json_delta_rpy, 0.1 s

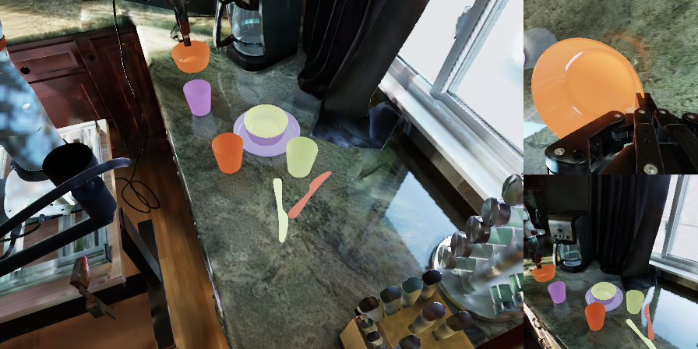R 423 323 94, 0 -24 -97, 1 97 -24, 2. Camera 321 -673 670, 20 57 -79, 94 -34 0

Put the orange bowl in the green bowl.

{"arm": {"position": {"x": 7.9, "y": -20.2, "z": 14.3}, "grip": 0.00}}
